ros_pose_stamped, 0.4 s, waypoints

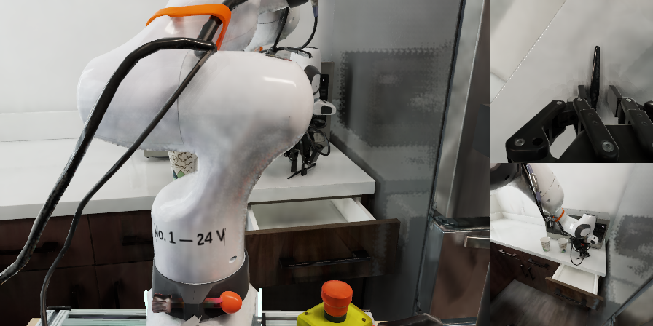R 685 -196 12, 1 0 -100, 66 75 1, 32. Camera -445 -66 443, 94 2 -34, 2 -100 -1
pose: {position: {x: 0.6847, y: -0.1964, z: 0.0125}, orientation: {x: 0.352, y: 0.936, z: 0.003, w: 0.004}}
gripper: {position: 0.0318}

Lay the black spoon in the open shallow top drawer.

pose: {position: {x: 0.6844, y: -0.1955, z: 0.0146}, orientation: {x: 0.349, y: 0.937, z: 0.001, w: 0.001}}
gripper: {position: 0.0003}
